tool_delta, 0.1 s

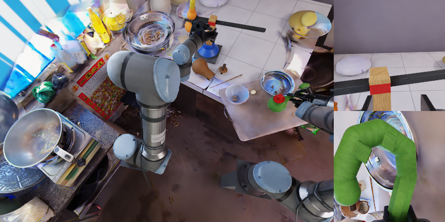R 553 843 432, -50 61 61, 18 77 -61, 24. L 159 670 783, 54 26 80, 83 1 -56, 60. Camera 973, -10 91 41, 99 11 0

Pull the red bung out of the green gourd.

R500500500500500500476 L483567531488481502499
